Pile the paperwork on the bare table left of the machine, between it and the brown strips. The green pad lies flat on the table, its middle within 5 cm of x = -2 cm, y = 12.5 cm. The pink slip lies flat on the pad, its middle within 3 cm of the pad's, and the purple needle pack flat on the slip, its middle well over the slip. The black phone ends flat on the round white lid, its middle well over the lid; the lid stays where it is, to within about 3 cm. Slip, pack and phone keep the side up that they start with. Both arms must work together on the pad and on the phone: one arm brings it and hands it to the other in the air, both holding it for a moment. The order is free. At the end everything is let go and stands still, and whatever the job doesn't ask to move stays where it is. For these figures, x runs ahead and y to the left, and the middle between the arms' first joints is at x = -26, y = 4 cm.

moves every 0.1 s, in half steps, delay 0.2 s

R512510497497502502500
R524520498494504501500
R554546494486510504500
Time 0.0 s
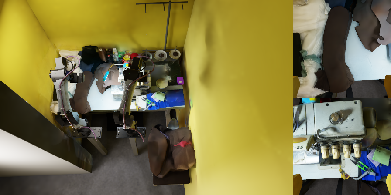C563 R484778430501586551600500498093 L384779432498589545600502499093

R578570492479514508500
R602592492474518511500
R610602494473518513500
R611608496476516514500
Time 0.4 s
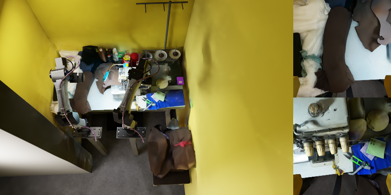C563 R494785428504590543599500489093 L384779432498589545600502499093

R607612498477514513500
R598620501477514513500
R590626508478514510500
R578638515476514507500
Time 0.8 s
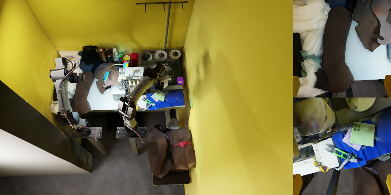C563 R513803425503596526597504475093 L384779432498589545600502499093

R570646517474516503500
R552642523472518500500
R540634525473520497500
R524600521478518494500
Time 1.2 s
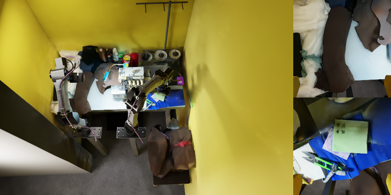C563 R524825428498599513594506468093 L384779432498589545600502499093

R510572517483514494500
R499538510490508494500
R498520501492506498500
R497514495493506500500
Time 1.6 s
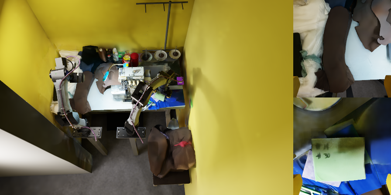C563 R528841432500600504592502461093 L384779432498589545600502499093

R494514490491504501500
R494514490491504501500
R493514488492502502500
R492512491492502502500
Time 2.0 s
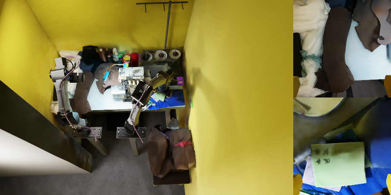C563 R529841433502600504591500459093 L384779432498589545600502499093

R493510492495500503500
R494506494
R495502496
R496500498
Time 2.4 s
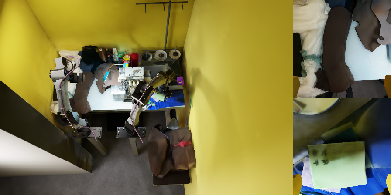C563 R528843432502600502591499458093 L384779432498589545600502499093

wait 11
R496508500
R493518504500500504500
R491528505
R494536506
R498538508
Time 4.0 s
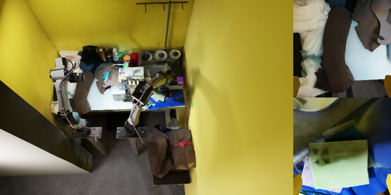C563 R527844432501600500591500459093 L384779432498589545600502499093

R505538513506500499500
R509528516510500497500
R510522517510502497500
R510514517510502497500
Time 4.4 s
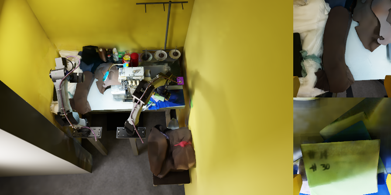C563 R526849430498600497591500459093 L384779432498589545600502499093

R507514517508502498500
R507514517508500498500
R509514516508502498500
R509514516508502498500
R509512516508502498500
R507512517508500498473
R508510514508500498473
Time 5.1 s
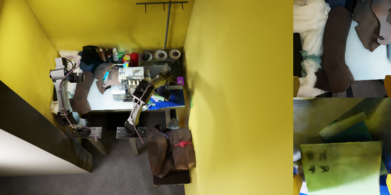C563 R526849430498600497591501459093 L384779432498589545600502499093

R510510513507502496485
R512510509506502494489
R512510509504502495489
R512510509504502495489
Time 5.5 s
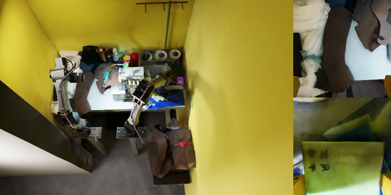C563 R525849431497600498591502459078 L384779432498589545600502499093

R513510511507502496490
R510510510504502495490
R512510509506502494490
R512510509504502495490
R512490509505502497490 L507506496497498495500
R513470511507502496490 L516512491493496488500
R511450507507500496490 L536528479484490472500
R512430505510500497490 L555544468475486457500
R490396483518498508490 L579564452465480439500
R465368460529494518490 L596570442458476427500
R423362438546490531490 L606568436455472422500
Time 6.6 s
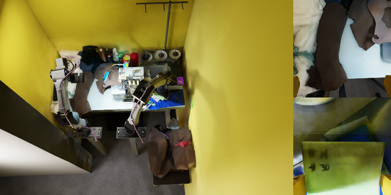C563 R525847431497600499591503460078 L387782430505591541600492504093

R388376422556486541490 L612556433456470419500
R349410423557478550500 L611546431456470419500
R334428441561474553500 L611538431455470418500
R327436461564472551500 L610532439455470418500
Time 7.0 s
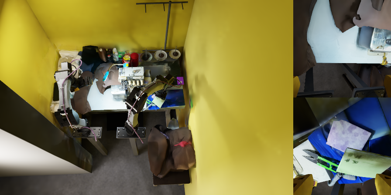C563 R516831421485597517591521464067 L400795423533592523590463522093

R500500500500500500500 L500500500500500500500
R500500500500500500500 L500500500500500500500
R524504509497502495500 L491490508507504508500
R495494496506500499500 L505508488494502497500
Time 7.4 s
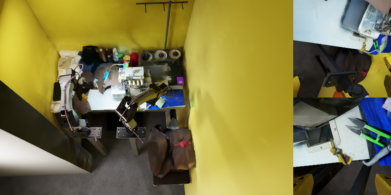C563 R499828413466590528588541475067 L409802418552585513576448538093

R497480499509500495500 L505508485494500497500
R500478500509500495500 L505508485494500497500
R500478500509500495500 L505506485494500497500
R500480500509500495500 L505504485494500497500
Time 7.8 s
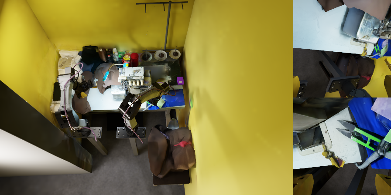C563 R501830414466591525587541473067 L408801419550585515578448535093

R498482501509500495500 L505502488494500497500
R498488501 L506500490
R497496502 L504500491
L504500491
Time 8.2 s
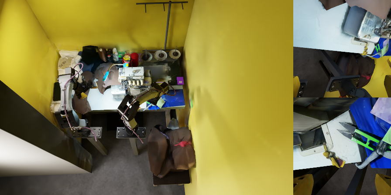C563 R501828414469591528588539474067 L408802419550585515578448536093

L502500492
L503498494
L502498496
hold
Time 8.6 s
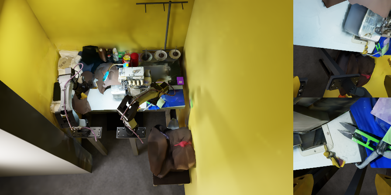C563 R501828414469591528589538474067 L408802418550585513578449537093

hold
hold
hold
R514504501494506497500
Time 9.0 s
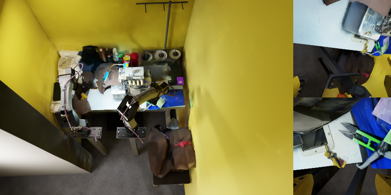C563 R500828414468590529588539475067 L409802417551585512577448537093

R527508503489512493500
R563516510476530479513
R598522517464544465513
R627526528457554453518
R640524534455558445511
R620520528462550450509
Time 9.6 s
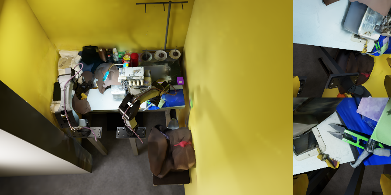C563 R506830414476594522586531461082 L409802417551585512577448537093

R602514520470542457500
R572506512481530467500
R553500508488520475500
R541498511493512481500
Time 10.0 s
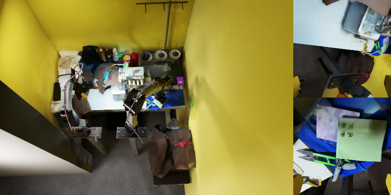C563 R518833418494600507580509441093 L409802417551585512577448537093

R535498512495508484500
R533498513497506483500
R530498512498506485500
R527500510497504488500
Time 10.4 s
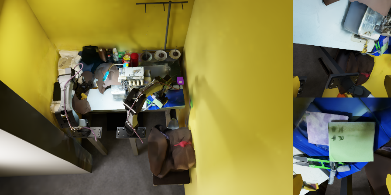C563 R520833418498600505577505437093 L409802417551585512577448537093

R520500507499502491500
R512500505
R504500502
hold
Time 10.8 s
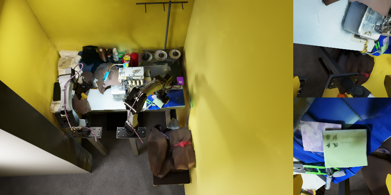C563 R523833419503600503576500435093 L409802417551585512577448537093

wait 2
R502520503497498502500
R506542506492496507500
R507564505492496507500
R506574503491496505500
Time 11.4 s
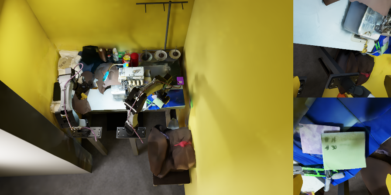C563 R524834419504600502576499435093 L409802417551585512577448537093

R503572501
R497576495498496501500
R492562491
R493544492
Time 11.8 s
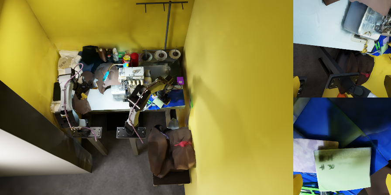C563 R525844421502600500576498435093 L409802417551585512577448537093

R497524495
R493518492
R491516489
R491516489
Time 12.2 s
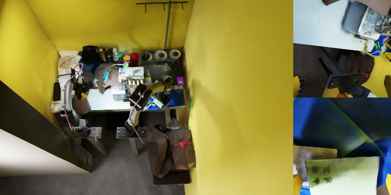C563 R525849421502600500576498435093 L409802417551585512577448537093

R490516487
R490516487
R490514487498498504474
R490512487498498504474
R492512486497498502485
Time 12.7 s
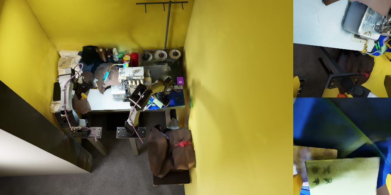C563 R525849421502600501577499436087 L409802417551585512577448537093

R493512483494498501492
R493512483494498501492
R493512483494498501492
R493512483
R493512483
R493512483
R493512483
R493492483 L510504497497498495500
R493472483 L518510492491494489500
R491456484497498502490 L544522479477488472500
R489438485 L564534467463480457500
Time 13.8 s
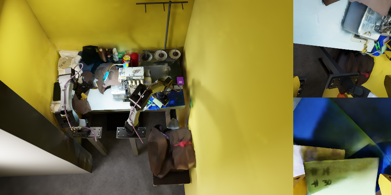C563 R525849422502600501577499436075 L409801417551585512577448537093

R464406482510492510490 L588542456448474442500
R441376481522488515490 L601536455443470434500
R397372474539482528490 L609526460439470431500
R359388468550476543490 L609516465437470428500
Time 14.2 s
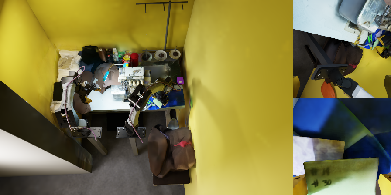C563 R524844420501600501578500437075 L417807413566575502563443553093

R329420460555470556490 L601504471441472430500
R316440458558468564490 L593496476442476432500
R315442471563466565490 L571488487455482445500
R314436478567464563490 L552482493465488456500
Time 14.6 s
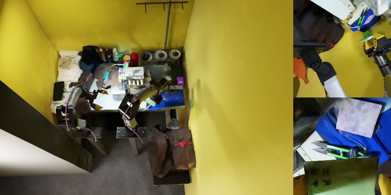C563 R507830416487596523583523449075 L432813406586550491538448577093

R317430483571464563490 L530482499479490471500
R315426484571462563490 L517486497486494480500
R319422482570460566490 L509490492491498489500
R322418480571458567490 L506494490493500492500
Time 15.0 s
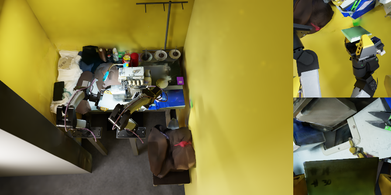C563 R483825411459580544579555473075 L440812406594532491524455586093

R342416474567458568490 L506498487494500494500
R358414471563460565490 L506498487494500494500
R397418478553470555490 L505500488495500496500
R425426483545478546490 L502498492
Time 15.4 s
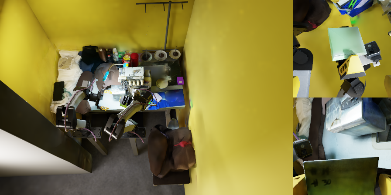C563 R459820407431553550564576508075 L440812406595530491522456587093

R460440495532490535490
R477452500522494526490
R487462501515496519490
R489466497512498516490
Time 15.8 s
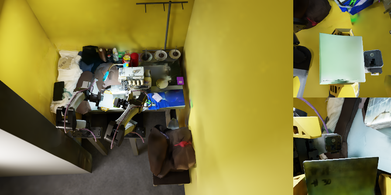C563 R449815404419534548550582527075 L441811405596528491521457588093

R489468497511498515490
R489470497511498515490
R491472496510498513490
R492478498507498512490
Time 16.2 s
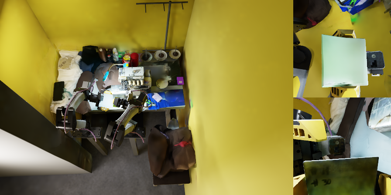C563 R448813404418530548548583529075 L441811405596528491521457588093

R495486499505498509490
R497492499
hold
hold
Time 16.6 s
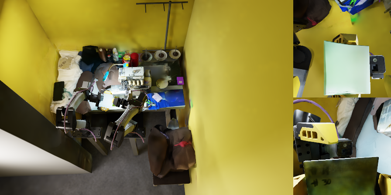C563 R447810404416524549543584533075 L441811405596528491521457588093

hold
hold
hold
hold
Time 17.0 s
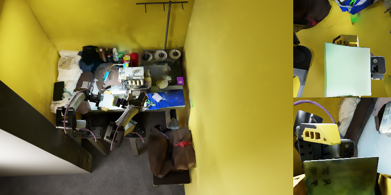C563 R447810404416523549542584533075 L441811405596528491521457588093

hold
hold
hold
hold
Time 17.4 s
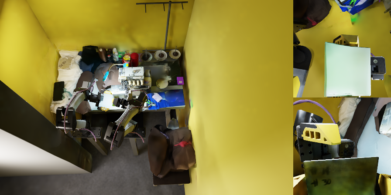C563 R447810404416523549543584534075 L441811405596528491521457588093

L513494502505496504500
L525488504511494507500
L536488507513492511500
L537492520510488510500
L533506529504486507500
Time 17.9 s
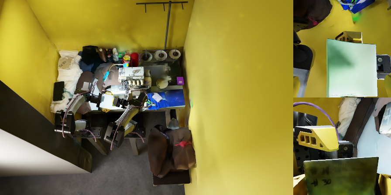C563 R447810404416523549543584534075 L443810402595529490523455586093

L530516531500486504500
L529512527501490502500
L527508526504492502500
L517504525505492501500
